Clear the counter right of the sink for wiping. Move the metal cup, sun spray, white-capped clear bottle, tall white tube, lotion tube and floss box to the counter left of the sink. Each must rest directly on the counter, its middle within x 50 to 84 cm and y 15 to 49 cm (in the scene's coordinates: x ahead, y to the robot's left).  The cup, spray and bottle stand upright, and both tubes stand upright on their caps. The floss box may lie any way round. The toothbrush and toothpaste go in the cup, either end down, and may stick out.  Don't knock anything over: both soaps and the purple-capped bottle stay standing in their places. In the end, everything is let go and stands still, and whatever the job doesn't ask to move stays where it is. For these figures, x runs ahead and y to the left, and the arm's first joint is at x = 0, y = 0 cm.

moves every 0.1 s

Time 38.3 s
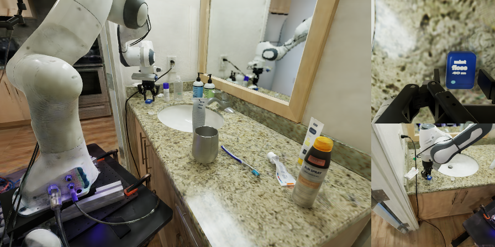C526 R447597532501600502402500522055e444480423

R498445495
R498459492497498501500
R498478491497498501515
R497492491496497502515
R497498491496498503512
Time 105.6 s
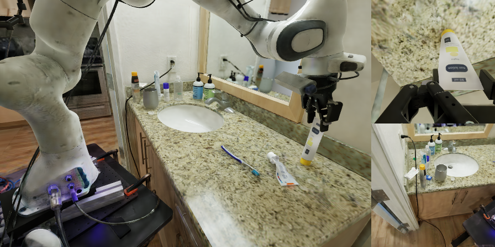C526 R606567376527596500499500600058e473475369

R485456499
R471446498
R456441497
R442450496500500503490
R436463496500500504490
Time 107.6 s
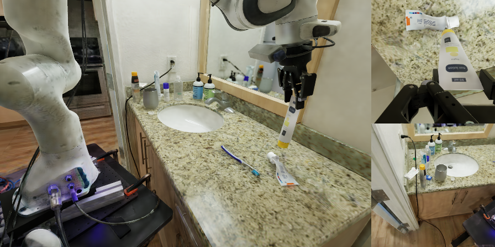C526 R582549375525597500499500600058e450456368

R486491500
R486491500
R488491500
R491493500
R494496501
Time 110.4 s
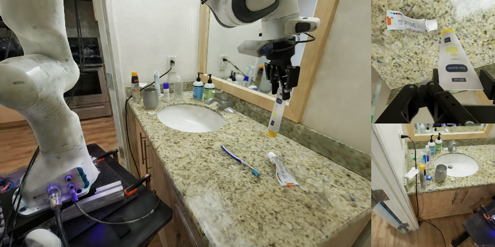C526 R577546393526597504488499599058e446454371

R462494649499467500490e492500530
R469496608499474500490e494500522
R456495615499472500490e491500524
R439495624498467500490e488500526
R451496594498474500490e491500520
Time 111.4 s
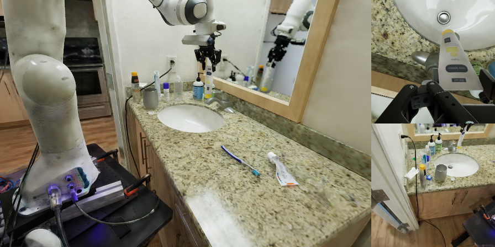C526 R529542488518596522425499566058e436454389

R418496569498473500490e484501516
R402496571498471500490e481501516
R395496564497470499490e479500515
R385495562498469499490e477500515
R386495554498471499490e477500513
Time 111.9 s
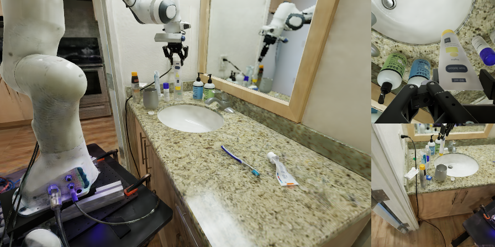C526 R487541518510596527406500534058e429454396

R406496538498475499490e481500510
R441498520498482499490e488500506
R475499506498489500490e495500503
R497500498498494500490
R505500495498496500490
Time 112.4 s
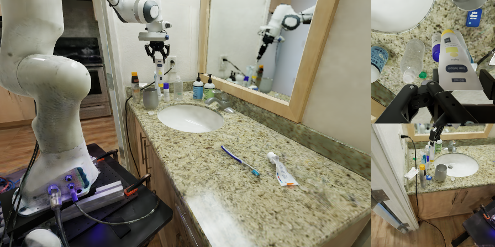C526 R466540527505596529402500519058e424454398

R505500495498497500490
R503500495498497500490
R503500496498497500490
R502499497498498500490
R501499498
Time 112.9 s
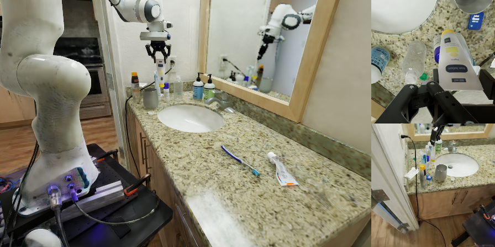C526 R468540526505596527401500517058e424454398

hold
hold
hold
hold
hold
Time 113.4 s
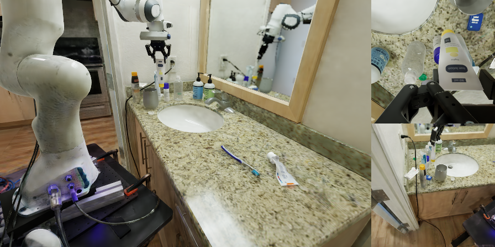C526 R467540526505596527401500516058e424454398

hold
hold
R500515499
R500530498
R499542498
R500550499
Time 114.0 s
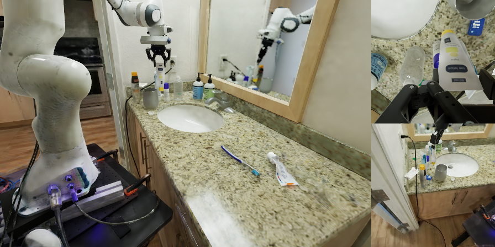C526 R467547526504597525401500516058e425456400

R500552500
R500550500503499499490
R500541500503499499490
R500532500503499499490
R500521500503500499490
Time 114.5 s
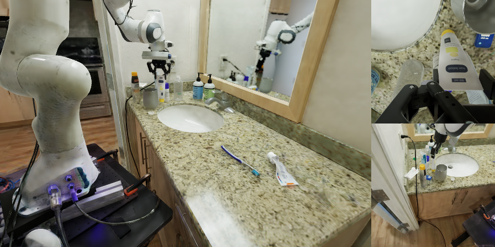C526 R467563526503597524401500516058e427459405

R499514500504500499490
R499508499504500499490
R499506499503500499490
R499503498503499499490
R499502499503499499490
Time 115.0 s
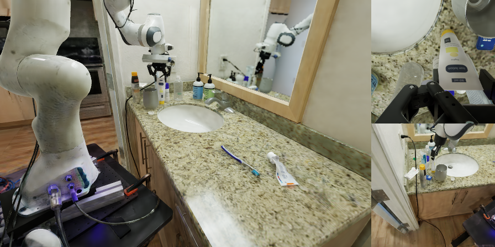C526 R467567526503597524401499516058e427459407

R499502499503499499516
R499502499503500499516
R499502499503500499516
R499502498502500499510
R498501497
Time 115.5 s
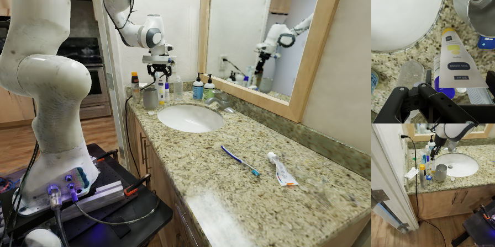C526 R468568526504596526401500516074e427459406

R498499497
R498498498
R498497498
R499497498
R500498499
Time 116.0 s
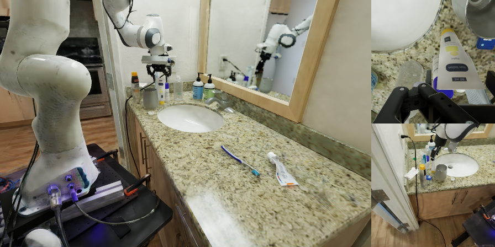C526 R467567526504596527401500516074e427459406

hold
R501492499
R501485499
R501463499
R500443499
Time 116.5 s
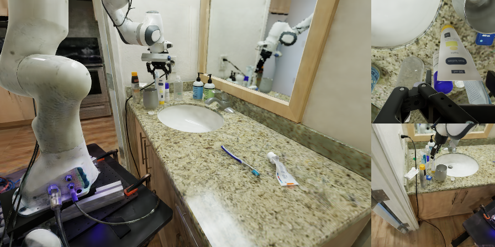C526 R467562526505596529401500516074e426458404

R500450498
R501464498
R501484498497500500483
R502498499497501500483
R503503500497501500486
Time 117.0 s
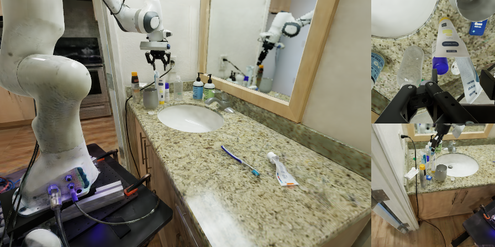C526 R467550525505595530401500515058e424455399

R503504500497501500500
R503504500497501500500
R503504500497501500500
R503503501
R503502503
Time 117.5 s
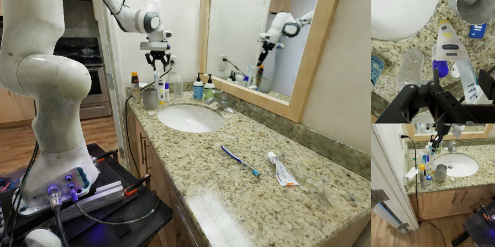C526 R467551524504596528401500515057e425455399

R503501504
R502500504
R501500503
hold
hold
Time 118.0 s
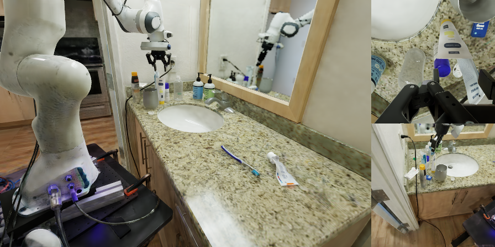C526 R467551526505596527401500516057e425456400

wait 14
R508502495499499499500e502500500
R533508485496498497500e508502501
R570518468492496493500e518505504
R612529446486494489500e530510506
R594526455489495492500e526509506
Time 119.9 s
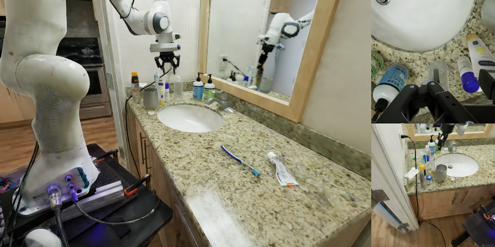C526 R486555515512598519401509514057e429456400

R613533438485493492500e535513507
R629538415479490492500e544517506
R602529432483491493500e536515505
R619534405479491495500e545519501
R578524436485493498500e532515502
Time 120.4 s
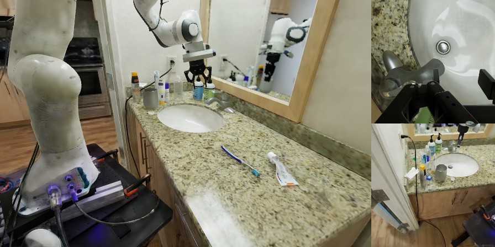C526 R527567483520598496402521504057e442460399

R596529402479492499500e541519496
R608533365474490501500e550522488
R586526391480492502500e541519489
R587529367478493505500e546522482
R554520415485494505500e532517489
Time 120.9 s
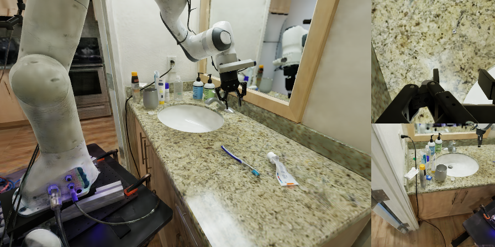C526 R558576440521594472402520493057e455465394

R555521391482493507500e535519483
R552521373480493510500e537521477
R539517401484494509500e529518482
R535517398486495510500e529519479
R526515412488495510500e525518481
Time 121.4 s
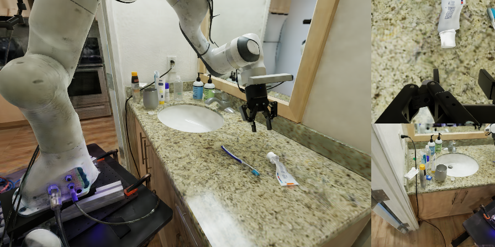C526 R575582392514586450401507485057e466471385

R519511432490496509500e520515485
R513509461494496506500e514511492
R509506486498497504500
R505504501499497503500
R504503506500497502500
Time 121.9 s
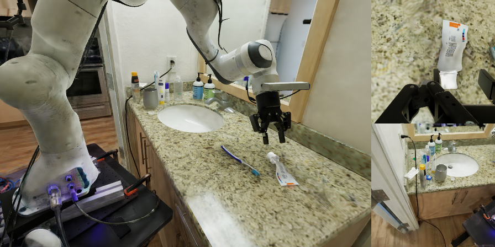C526 R577584378510583445401502484057e470473381

R503503505500497502500
R503504504500497502500
R503504503
R503503502
R502502501
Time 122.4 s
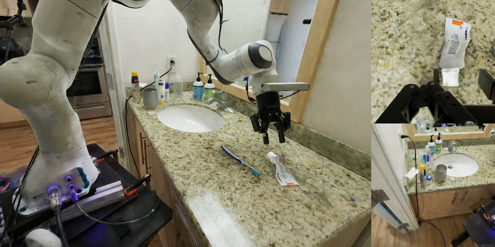C526 R578584379511583445402500481057e470474382

hold
hold
hold
hold
R500515500
R501530500
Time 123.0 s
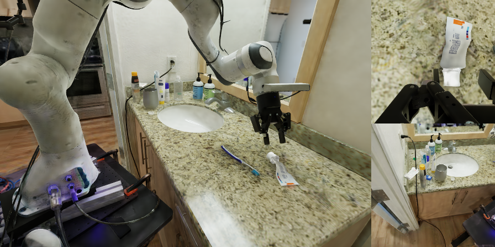C526 R578586379510583445402499481057e471475382

R502536500
R504537501
R507532502501501497500
R508523501501501496500
R508516500501501496500
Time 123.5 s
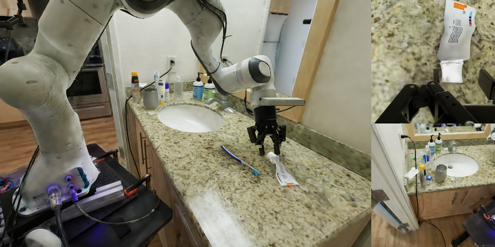C526 R577597379507583444402496481057e475480383

R508510500501501495500
R508506500501500495500
R508504500501500495460
R507503499501500495460
R507503499501501495460
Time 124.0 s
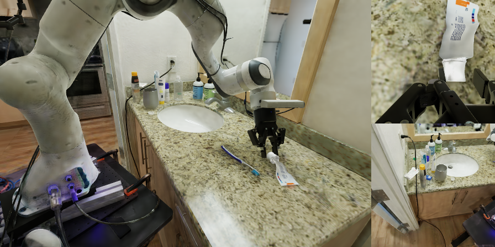C526 R577598379507583444402496481038e476481383

R507503499501501496460
R506503499501501496467
R505503499501500496471
R503503499501500497471
R501503500501500499471
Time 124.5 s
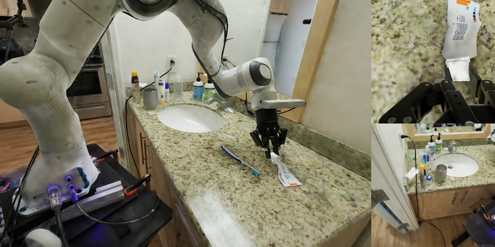C526 R580598379510583445402500482029e476481383

R498503500
R497503501
R497503501
R497502501
R497495501
R497488501
R497475500
R497463500
R496464500
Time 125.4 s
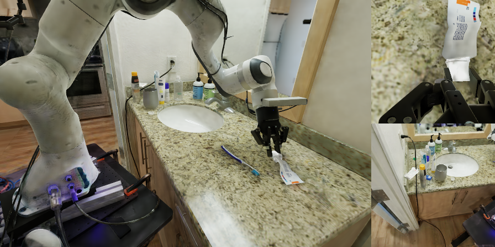C526 R581596379511583445402501482029e476480383

R494470500
R490479499500500503490
R488486498499500504490
R487489498499500505490
R488489498499500505490
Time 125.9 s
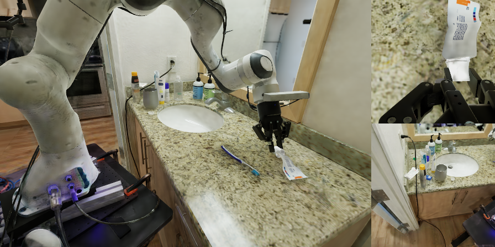C526 R581592379513583445402503482029e474478383

R490489499500500504490
R493491501
R495494501
R497498501
hold
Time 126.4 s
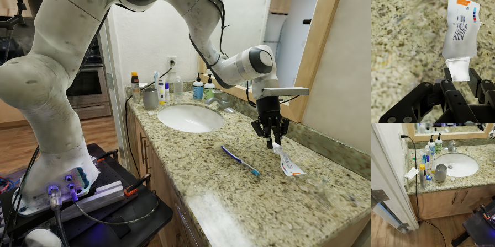C526 R579588379510583445402500481029e472476382

R500503500
R501503500
R502502500
R503501500
R503501500
R503501500
R503501500
R503501500
R503501500
R503501501
R503501501
R503501501
R503501501
R502502501
R502502501
R501502500
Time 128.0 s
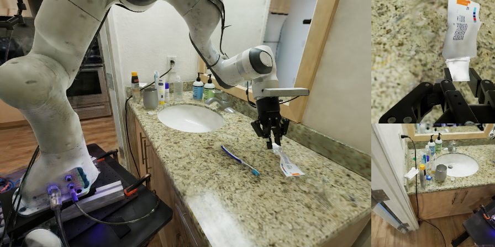C526 R579589379510583445402500482029e472476382

hold
hold
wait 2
R500498510501500498490e497498503
R495492538505499495490e490491509
R487483579511499489490e477482516
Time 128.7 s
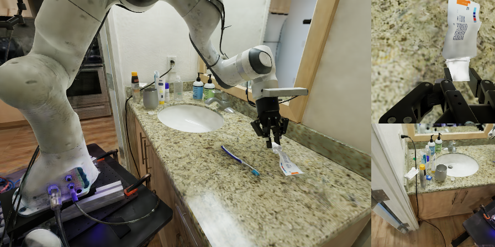C526 R580589381511584447402501481029e473476382

R470470625518499485490e461470524
R468471602515499488490e463471520
R446461622520499487490e448462519
R422452641527501485490e435455513
R433462604522501489490e446462506
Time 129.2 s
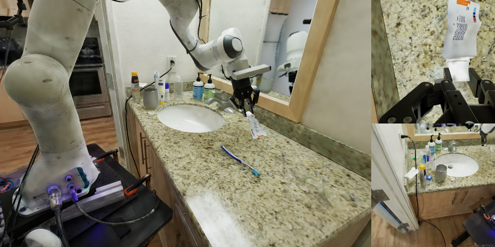C526 R569578435530591473405526482029e460468392

R405452620528502490490e433458500
R428466573520502494490e450468494
R399456595528503495490e439465488
R423468560521503497490e454474487
R389455582529503499490e442470479
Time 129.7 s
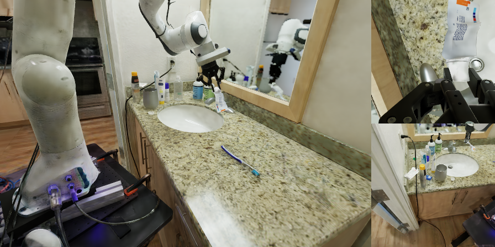C526 R540563477538593502408538494029e442458394

R415467551521503500490e455477480
R382454565528503503490e446475470
R357444567534503507490e442475459
R385456545527503506490e454480463
R372453534527503510490e455481453
